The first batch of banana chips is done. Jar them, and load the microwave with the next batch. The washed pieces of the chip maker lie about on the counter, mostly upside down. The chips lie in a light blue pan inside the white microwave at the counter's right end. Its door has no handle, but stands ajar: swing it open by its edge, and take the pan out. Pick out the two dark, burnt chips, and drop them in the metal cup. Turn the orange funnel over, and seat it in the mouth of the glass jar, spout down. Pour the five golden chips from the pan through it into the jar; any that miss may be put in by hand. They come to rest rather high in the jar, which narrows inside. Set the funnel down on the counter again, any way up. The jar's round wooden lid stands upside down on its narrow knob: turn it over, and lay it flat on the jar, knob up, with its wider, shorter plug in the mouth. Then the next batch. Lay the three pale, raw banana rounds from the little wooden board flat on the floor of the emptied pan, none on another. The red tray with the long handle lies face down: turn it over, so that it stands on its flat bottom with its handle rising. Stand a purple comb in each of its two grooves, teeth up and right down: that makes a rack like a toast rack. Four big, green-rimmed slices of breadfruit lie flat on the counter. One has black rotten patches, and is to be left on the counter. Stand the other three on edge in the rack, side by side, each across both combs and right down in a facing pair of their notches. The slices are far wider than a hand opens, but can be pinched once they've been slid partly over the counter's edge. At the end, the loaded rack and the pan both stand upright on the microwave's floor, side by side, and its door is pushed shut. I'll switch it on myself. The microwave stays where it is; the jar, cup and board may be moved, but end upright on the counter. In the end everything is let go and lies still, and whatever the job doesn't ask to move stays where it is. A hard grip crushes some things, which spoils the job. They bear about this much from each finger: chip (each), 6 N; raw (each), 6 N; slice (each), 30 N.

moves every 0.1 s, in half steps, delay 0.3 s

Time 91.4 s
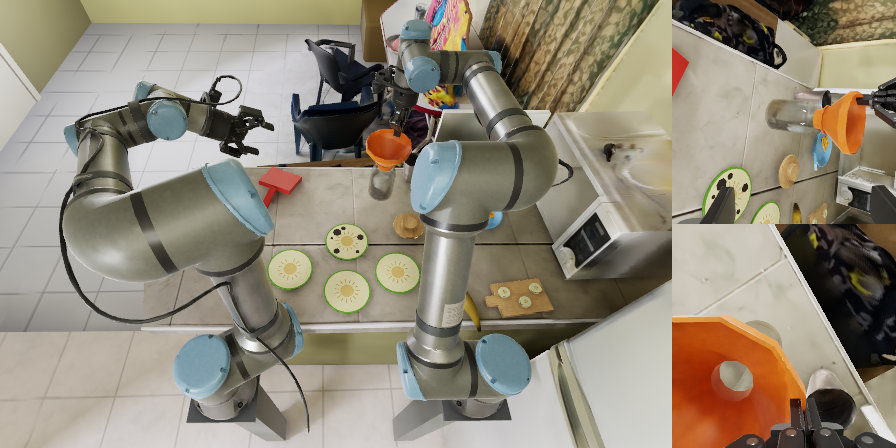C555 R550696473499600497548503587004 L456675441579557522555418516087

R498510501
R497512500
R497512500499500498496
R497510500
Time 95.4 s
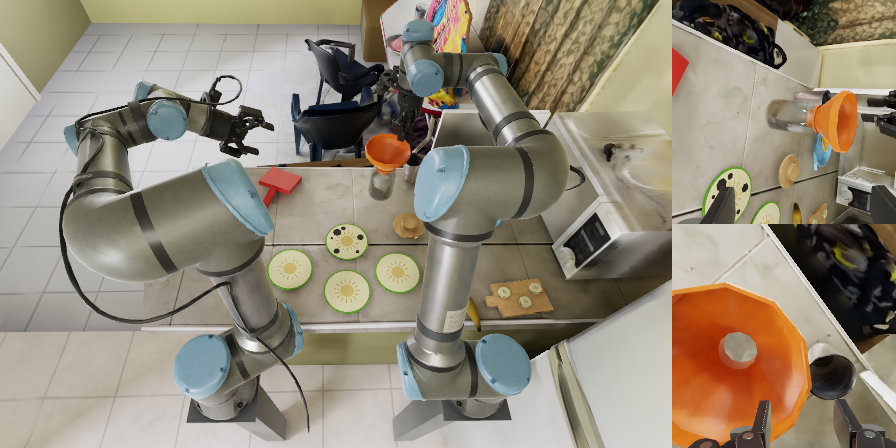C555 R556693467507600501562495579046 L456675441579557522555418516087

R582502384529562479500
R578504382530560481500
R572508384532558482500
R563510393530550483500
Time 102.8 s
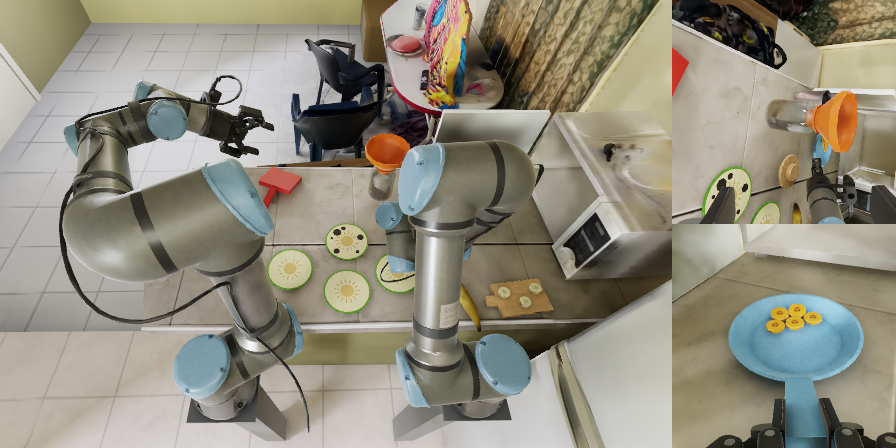C555 R597739424577553535542500409025 L456675441579557522555418516087

R500466500
R500464500
R500466500
R500478500
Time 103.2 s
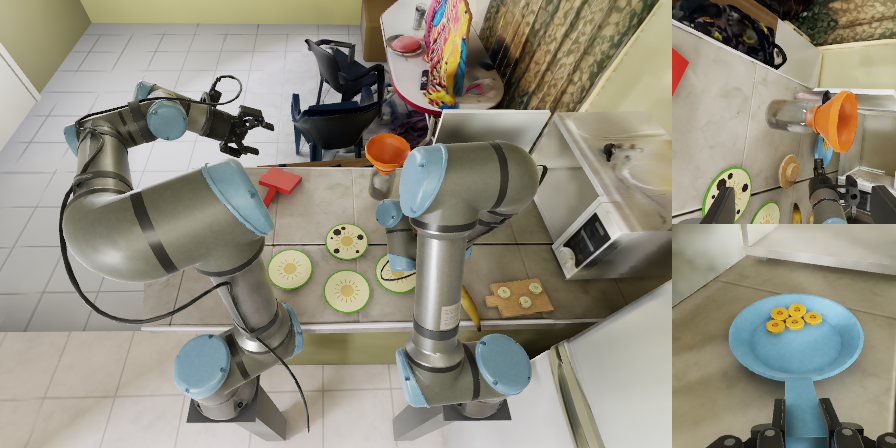C555 R597737424577553535542500409025 L456675441579557522555418516087

R502490499
hold
hold
hold
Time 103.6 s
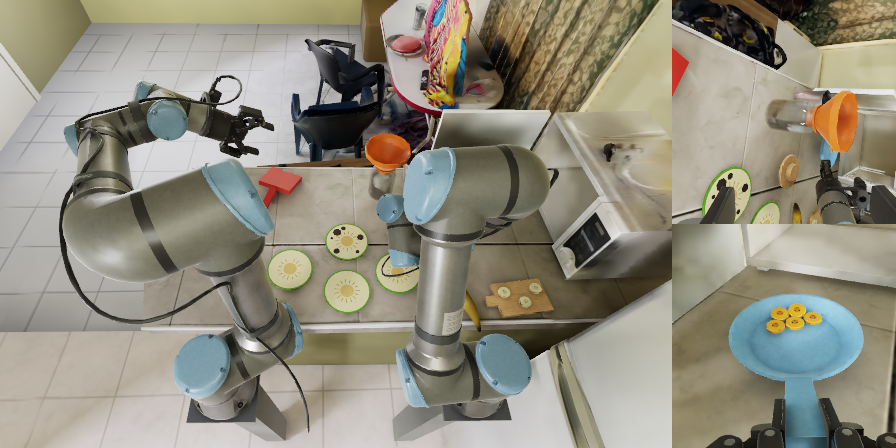C555 R597732424577553535542500409025 L456675441579557522555418516087

hold
R487480509500496500490
R452430532501486502490
R405362553501472502490
R371306554503462500490
R363284529503460500490
R380300505503464500490
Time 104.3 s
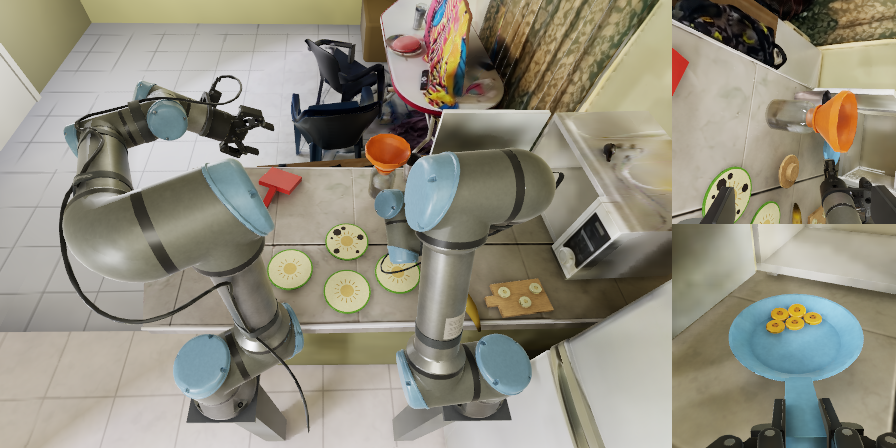C555 R592724427575553539547500412025 L456675441579557522555418516087

R420358491501476502490
R463434492500488500490
R489484498
hold
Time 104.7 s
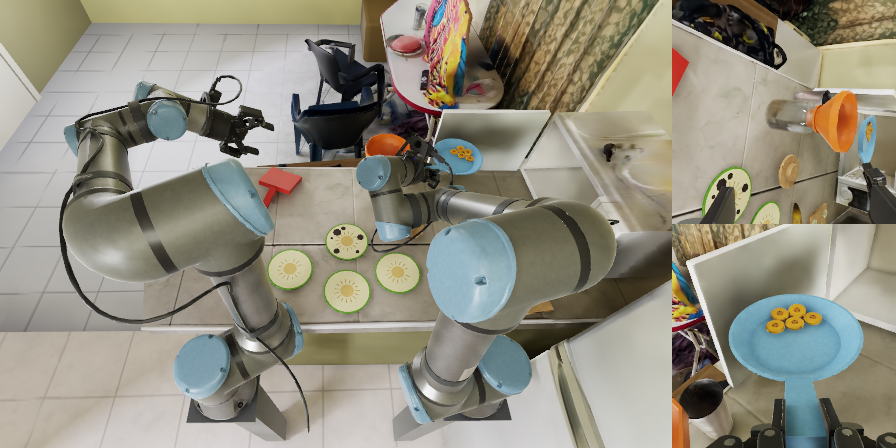C555 R569688432564553556566501425025 L456675441579557522555418516087

hold
hold
R467500516500494500490
R383496550501482502490
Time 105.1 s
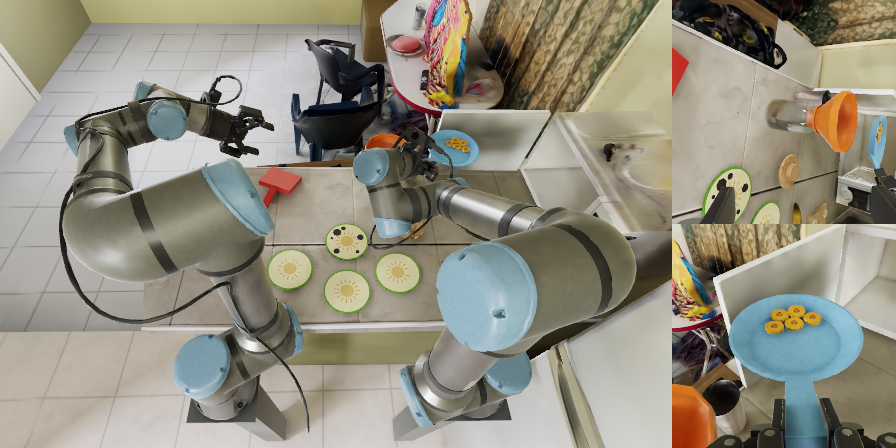C555 R567683431562553558568501427025 L456675441579557522555418516087

R278494581501466502490
R202498582501456502490
R296504546500470500490
R316508522501474502490
R367508507501482502490
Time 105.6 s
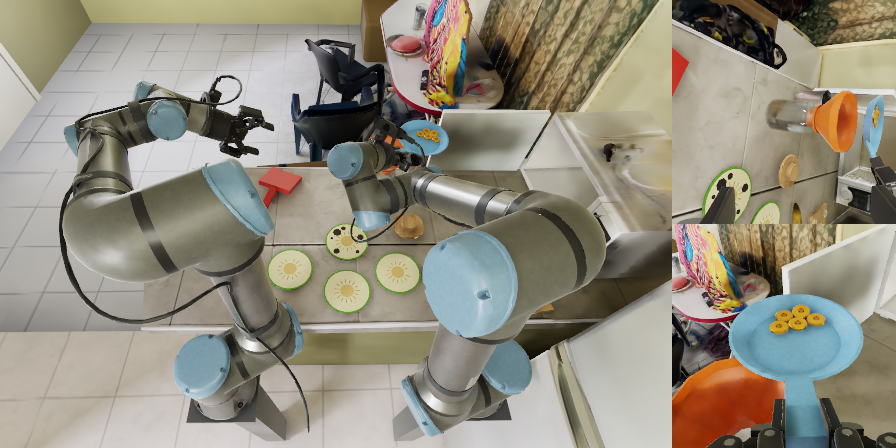C555 R541682441553553567578502437025 L456675441579557522555418516087

R387506505501484502490
R474506499
hold
hold
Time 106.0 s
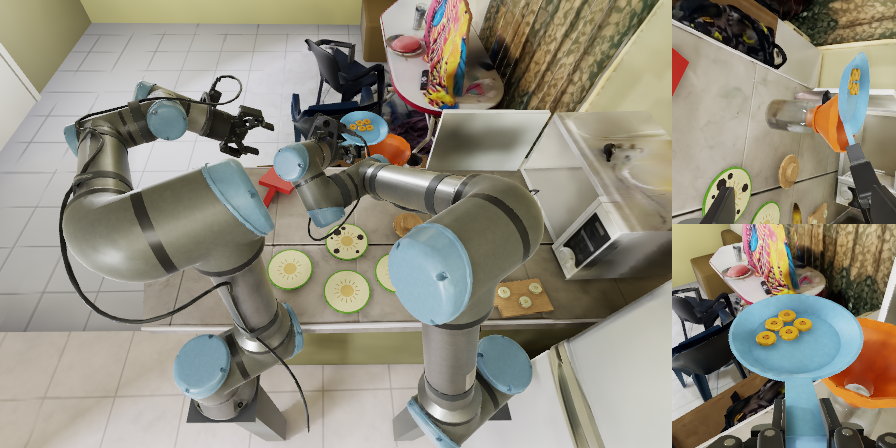C555 R507683446540553575587503451025 L456675441579557522555418516087

hold
R504494499508500514490
R508488497515500528490
R511484495519500533490
R508484494517500530490
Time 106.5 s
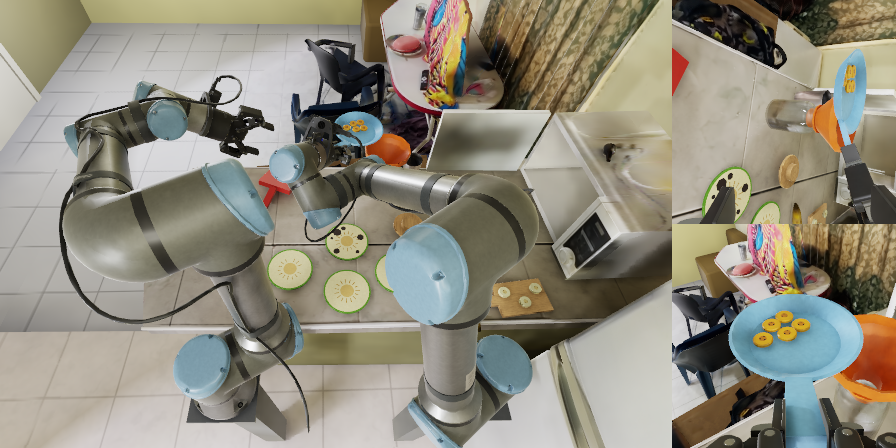C555 R505683446539553575588503452025 L456675441579557522555418516087

R506488495511500522490
R505490496510500517490
R506494498508500514490
R506494498508502514490
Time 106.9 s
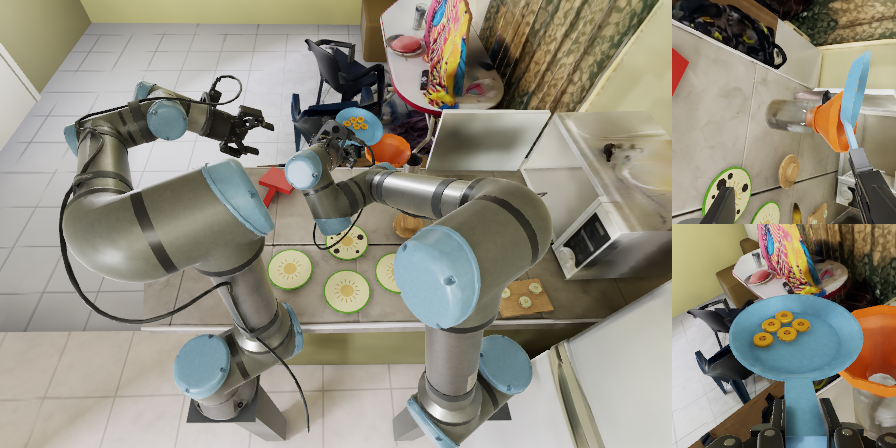C555 R507681445529551581585525454025 L456675441579557522555418516087

R508494497508502514490
R505492496508500514490
R506492495510500517490
R508490494511500519490
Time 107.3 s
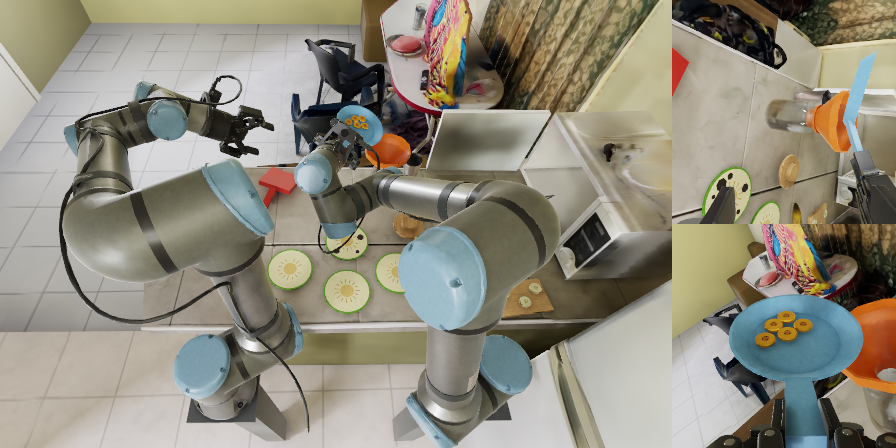C555 R508680445525549583582535455025 L456675441579557522555418516087

R514490492515500528490
R519488492519500533490
R513492493514500527490
R511494495512500521490
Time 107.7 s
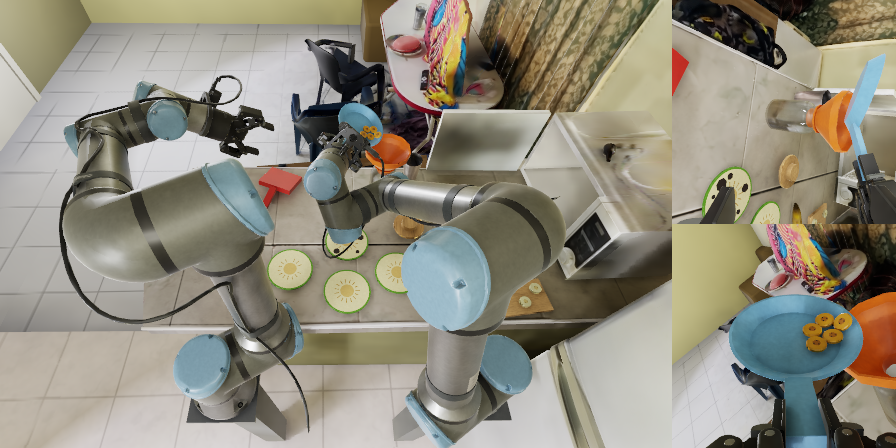C555 R509679444519546586577547457025 L456675441579557522555418516087

R511492495512500521490
R514492492514500522490
R511492492511500522490
R513494493510500520490
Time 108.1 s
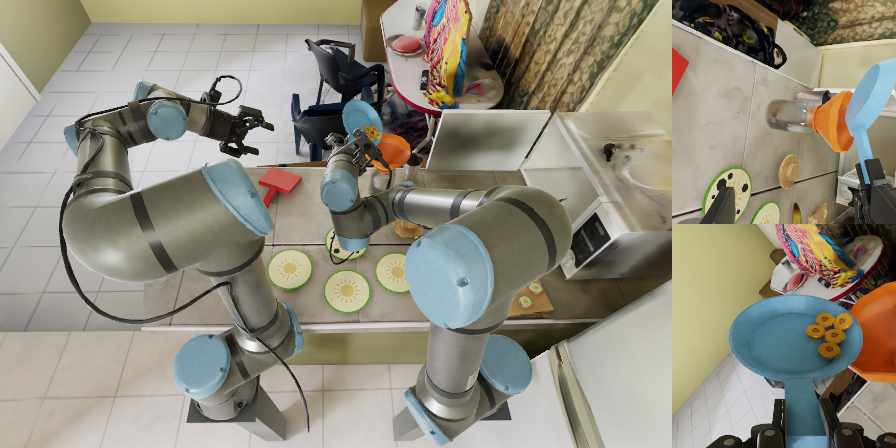C555 R511678443512541591568563463025 L456675441579557522555418516087

R513494493511500519490
R508496497508500511490
R506498495505500511490
R508498497505502511490
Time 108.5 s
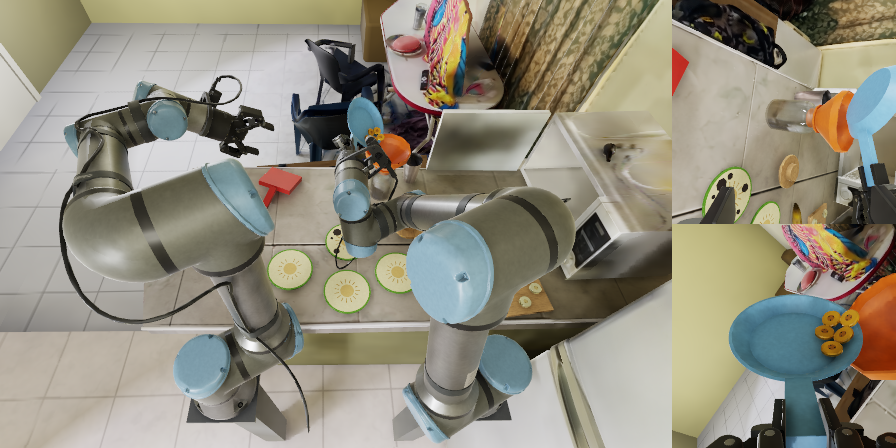C555 R514677441507535593559574468025 L456675441579557522555418516087

R509498496507502513490
R505498496505500511490
R505500496505500511490
R505500496505500511490
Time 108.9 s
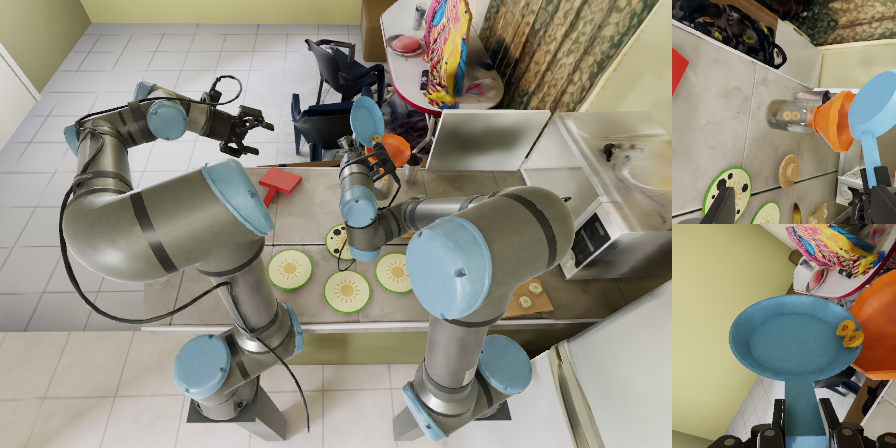C555 R515676441505531595553580471025 L456675441579557522555418516087

R506500498504500509490
R506502498503500508490
R506500498505500506490
R505500496505500506490
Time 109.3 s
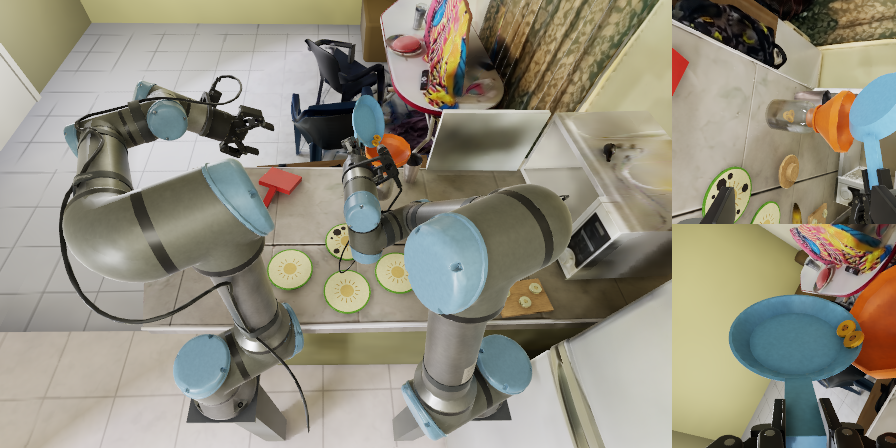C555 R516676440503528596548584474025 L456675441579557522555418516087

R505500496503500508490
R503500498503500508490
R504500499502500506490
R504500499504500505490
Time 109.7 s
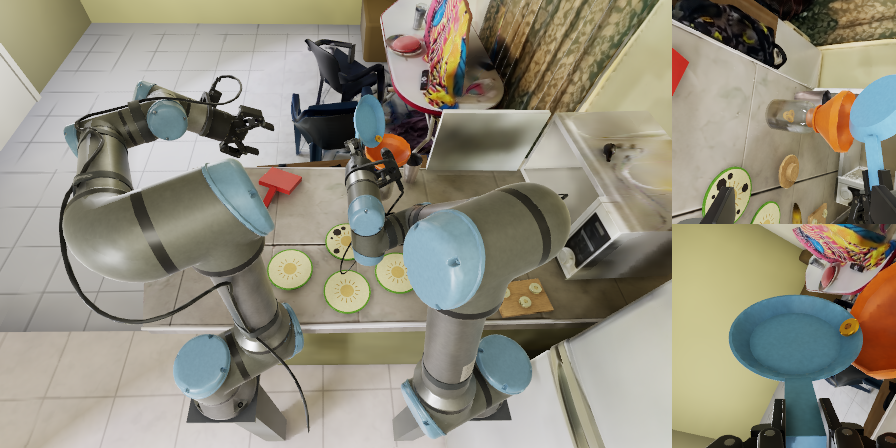C555 R517676439501526597544587476025 L456675441579557522555418516087

R504502499504500505490
R503500498505500506490
R505502496503500508490
R505500496503500508490
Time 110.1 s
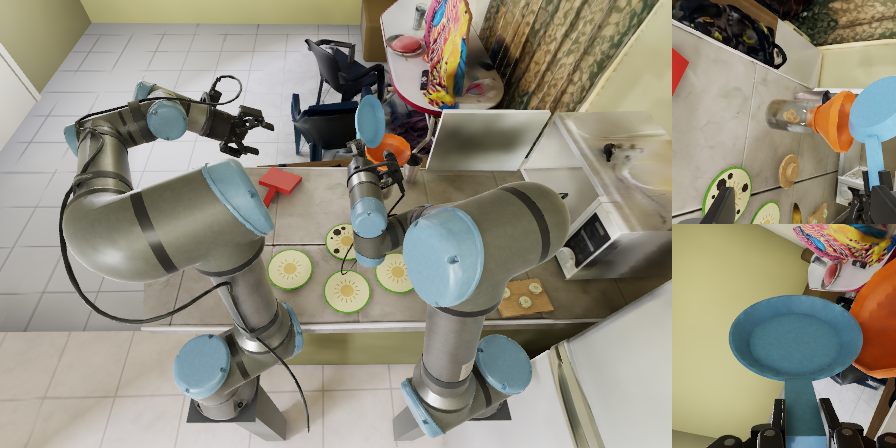C555 R518675439501524597541589478025 L456675441579557522555418516087

R504500499502500506490
hold
hold
hold
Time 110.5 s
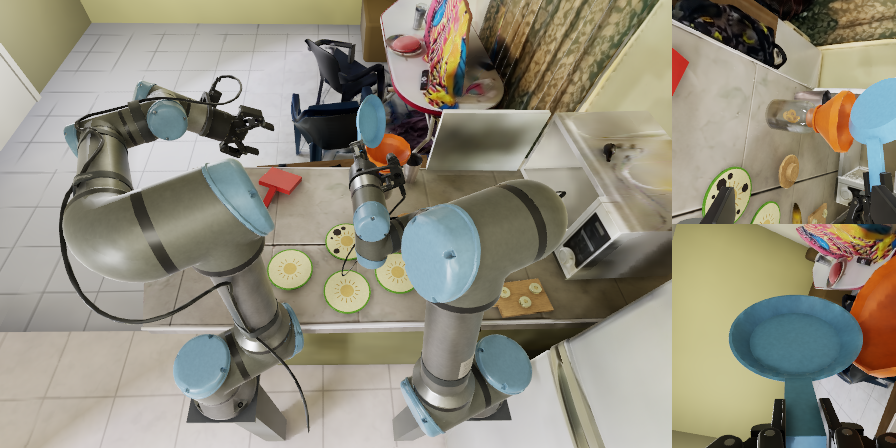C555 R519675439500522598537591480025 L456675441579557522555418516087

hold
R534486500
R606456493
R665432475
R646440466
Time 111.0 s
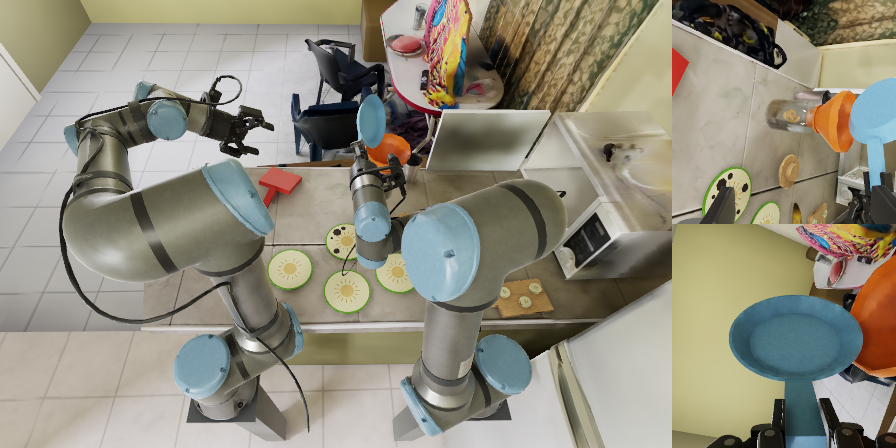C555 R519675439499522598536591480025 L456675441579557522555418516087

R574470476
R519492492
hold
hold
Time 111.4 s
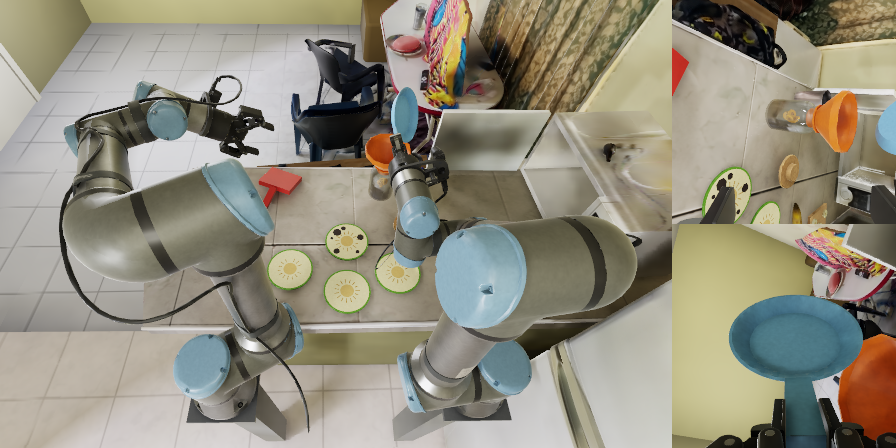C555 R543666435499522598536591480025 L456675441579557522555418516087

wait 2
R506510505498502497490
R529546516489512491490
R560596528476522483490
R589642532461534474490
R611674524450538465490
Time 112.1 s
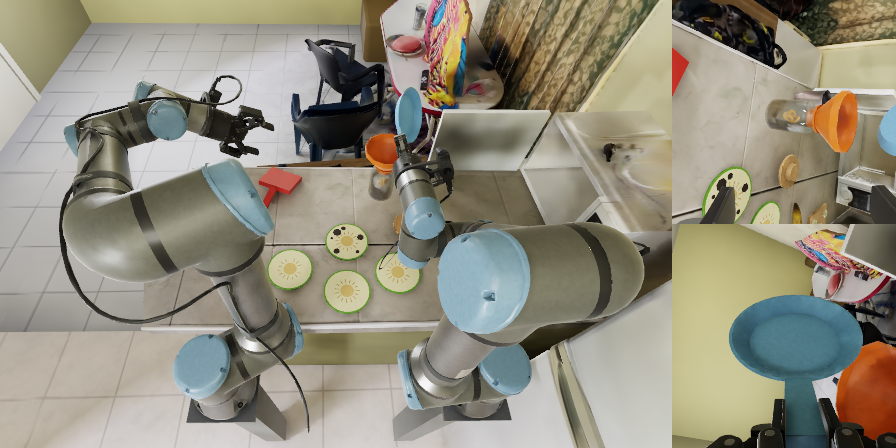C555 R545667435501523597537591479025 L456675441579557522555418516087

R628692506444542457490
R635694482439540450490
R635680462436538445490
R625656447436532445490
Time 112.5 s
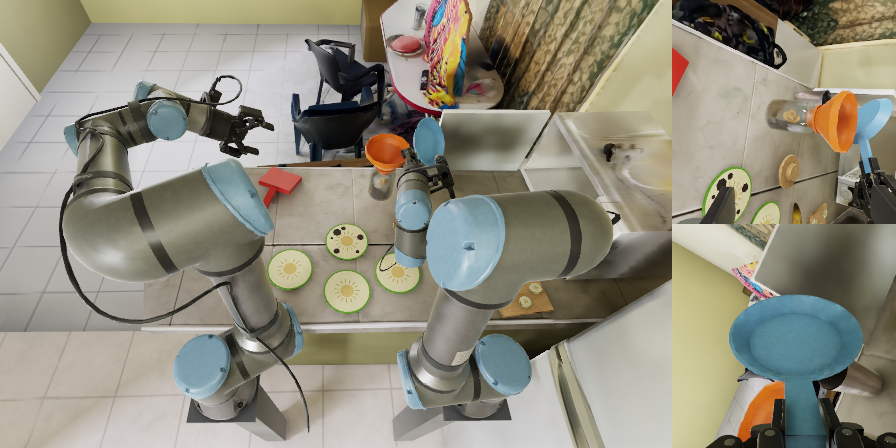C555 R561693439526544586544574449025 L456675441579557522555418516087

R610628441441526446490
R588598441449520453490
R567568452460514462490
R539538469474508477490
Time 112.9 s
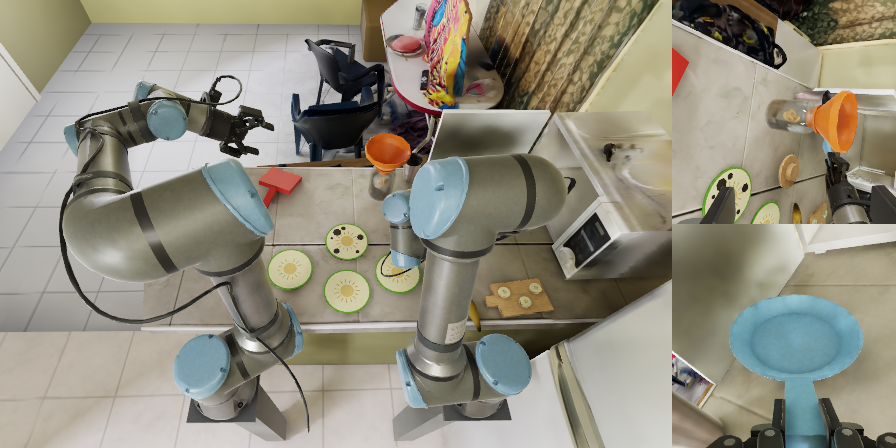C555 R585725432561557555547530417025 L456675441579557522555418516087

R518518487487504489490
R503504498
hold
hold
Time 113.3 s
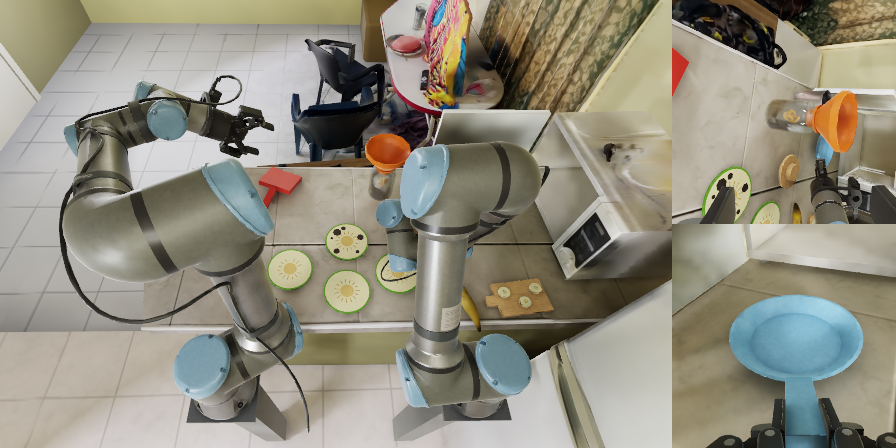C555 R596736424577553536543500410025 L456675441579557522555418516087

hold
R500502500
R500504500
R500506500
R500506500
R500506500
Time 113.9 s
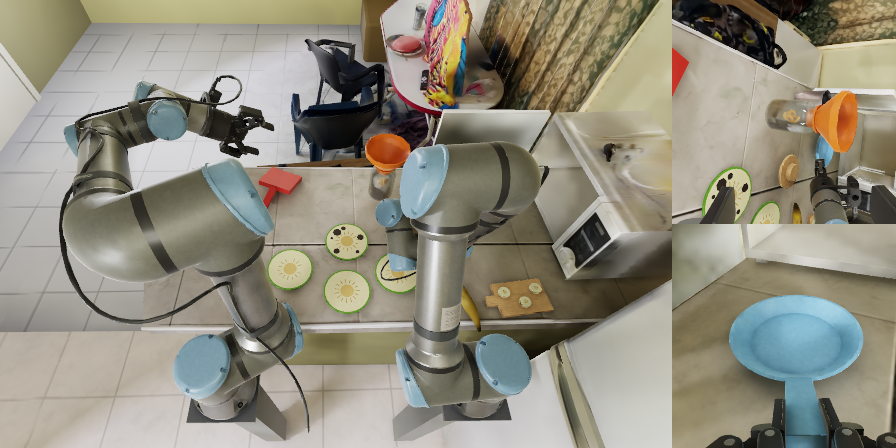C555 R597737424577553535542499409025 L456675441579557522555418516087

R500506500
R500506500
R501506502
R501506502
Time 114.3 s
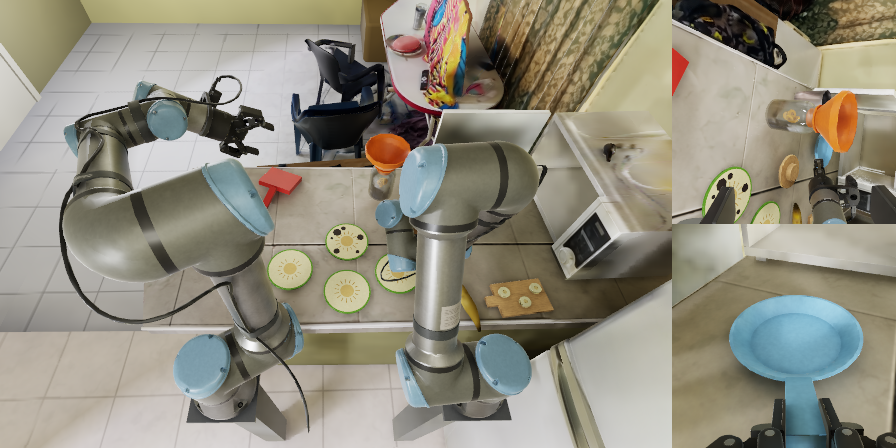C555 R597738424577553535542499409025 L456675441579557522555418516087

R500506500
R500506500
R500504500
hold
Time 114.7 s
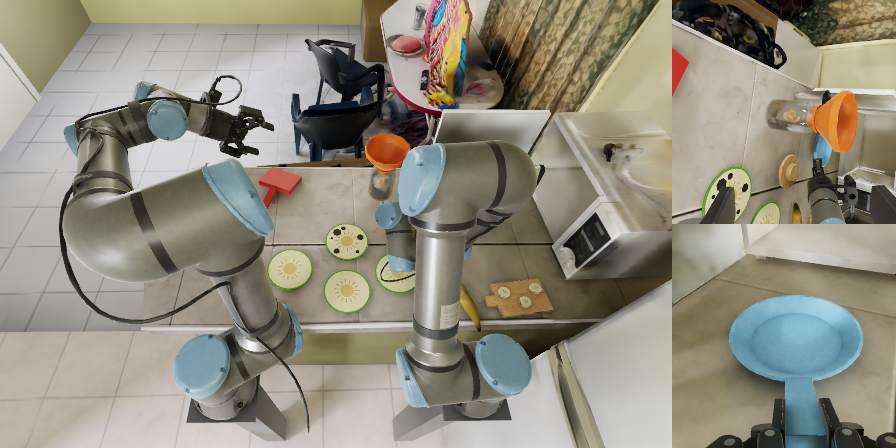C555 R597739424577553536542499409025 L456675441579557522555418516087

hold
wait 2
R500502500500500500521
R500500500500500500521
R500488500500500500521
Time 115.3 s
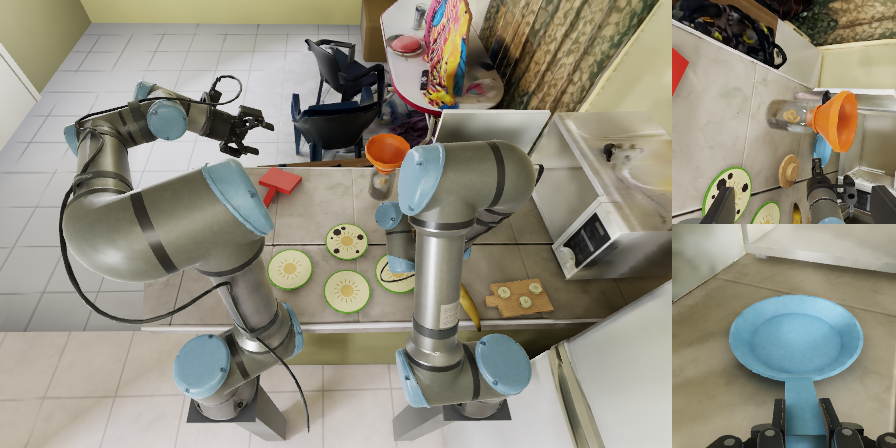C555 R597739424577553536542499409025 L456675441579557522555418516087

R500474500500500500514
R500464500
R500466500
R500476500
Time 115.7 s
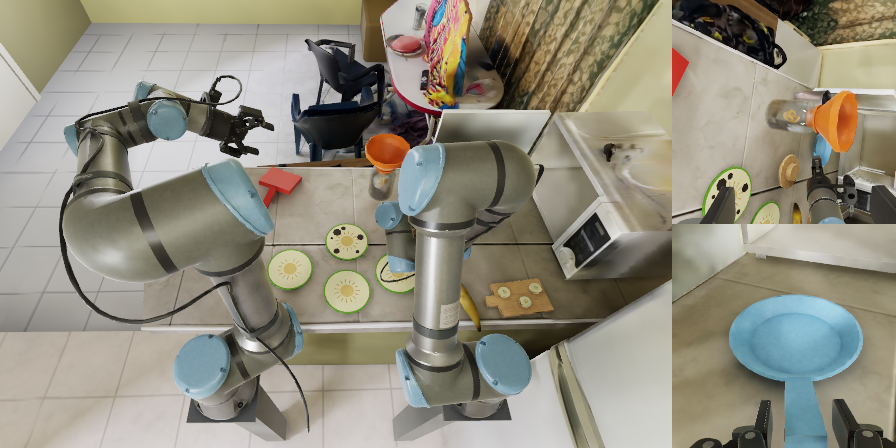C555 R597738424577553535542499409045 L456675441579557522555418516087

R500488500
R500496500
hold
hold
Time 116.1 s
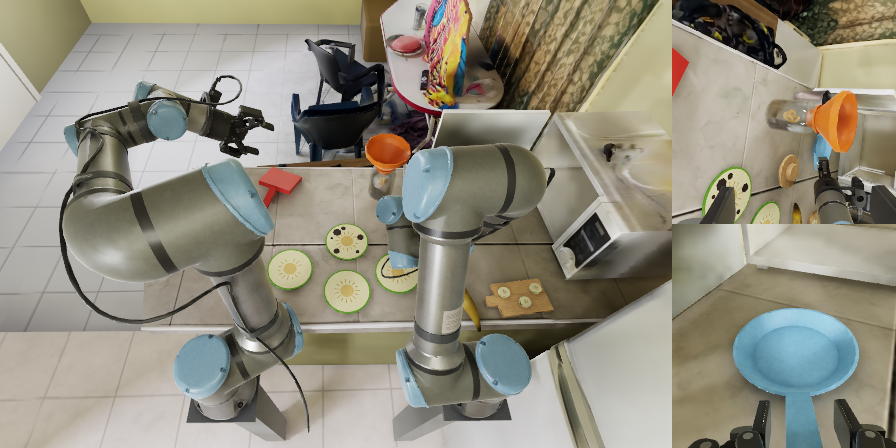C555 R597733424577553535542499409046 L456675441579557522555418516087

L506504501500502503500
L521512505494508509500
L545524512484516519500
L570534519477522529500
L591544523474524539500
L605550530476526549500
L618552538481526556500
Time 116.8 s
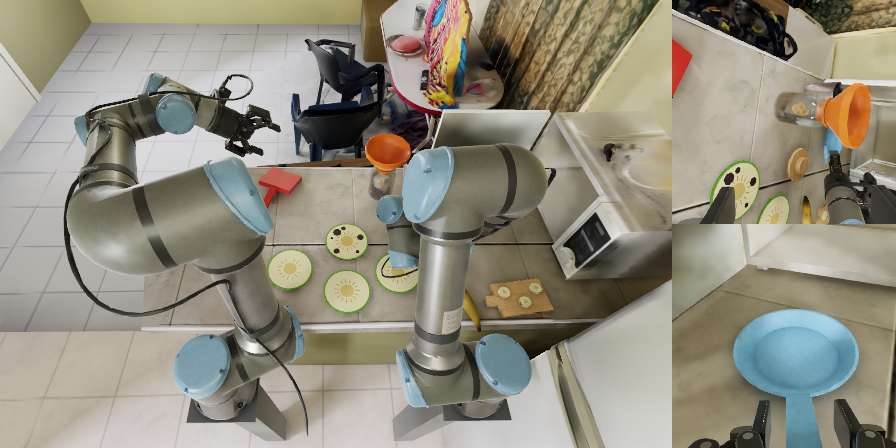C555 R597733424577553535542499409046 L461678442575564514562424517087

L630548544487524561500
L640544547494520561500
L648536544503516559500
L650528540510512555500
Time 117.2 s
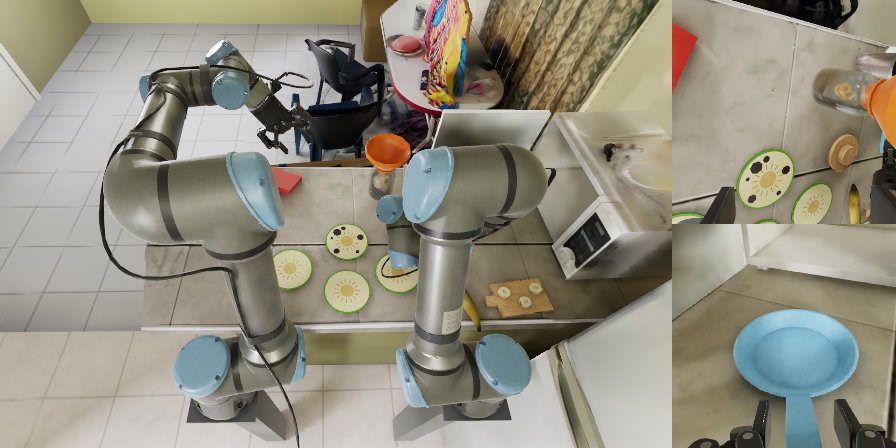C555 R597733424577553535542499409046 L480687448552585493585449514087

L644518532517508547500
L629512525517506537500
L604506514517504527500
L567504508510504517500
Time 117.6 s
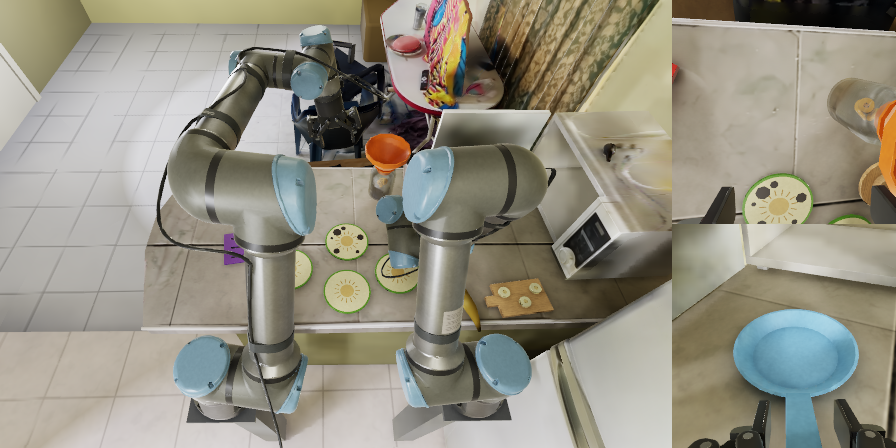C555 R597733424577553535542499409046 L507693456517598491599484505087

L530502503505502506500
L508502501
hold
hold
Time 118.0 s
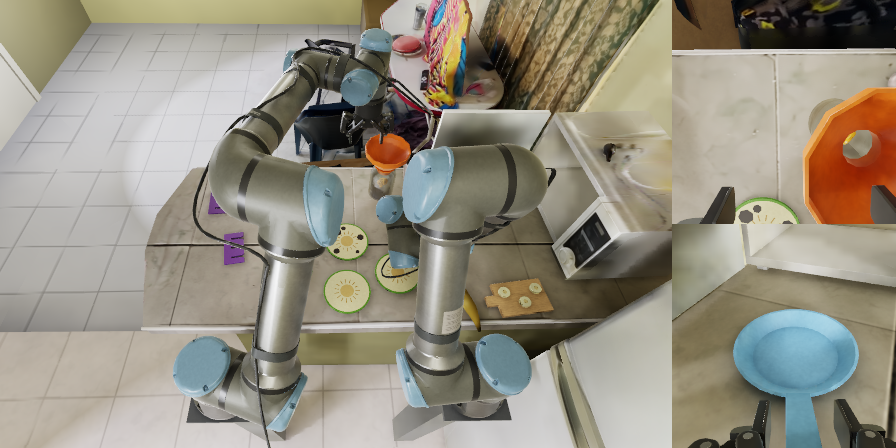C555 R597733424577553535542499409046 L524694459500600500600500501087

hold
L500504500500500500460
L500510500500500500460
L500512500500500500460
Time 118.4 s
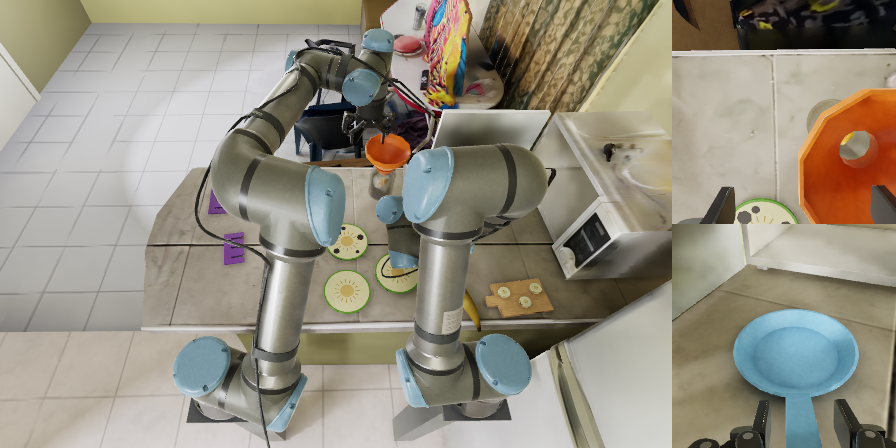C555 R597733424577553535542499409046 L525694459500600500600500501087

L500512500500500500460
L502512499500498500464
L502512499500498500476
L502510499500500500489
